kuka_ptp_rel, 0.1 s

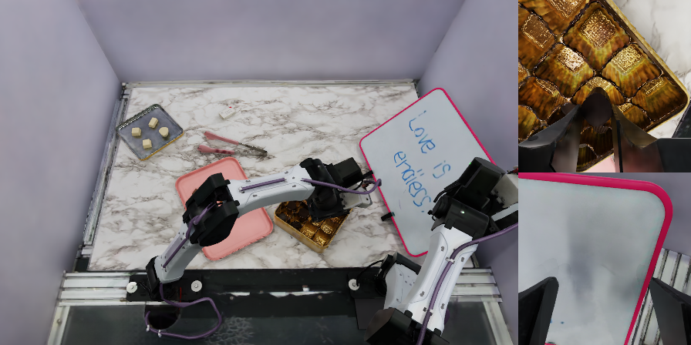R joints -35 40 47 -42 31 21, 138 -490 219, 28 -82 -50, -95 -32 0, 88. L joints -67 125 108 -54 5 14, 183 -129 79, 5 -33 -94, -99 -14 -1, 27. Camera -176 45 953, 50 0 -87, -1 -100 0

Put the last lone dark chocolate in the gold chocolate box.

L: PTP_REL {A1 0.03, A2 -0.25, A3 -0.89, A4 0.59, A5 0.02, A6 0.05}
L: GRIP(15.0)
